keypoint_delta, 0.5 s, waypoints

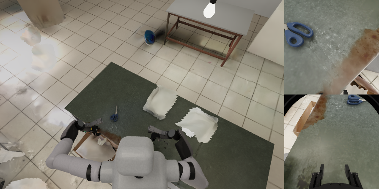R 53 1279 392, -68 71 19, 28 1 96, 48. L -395 1379 462, 40 91 13, 31 0 -95, 47. Camera 1394, 0 85 53, 100 0 0

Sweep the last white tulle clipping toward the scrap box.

R500500500502500504499500496 L482460493501499496498499505
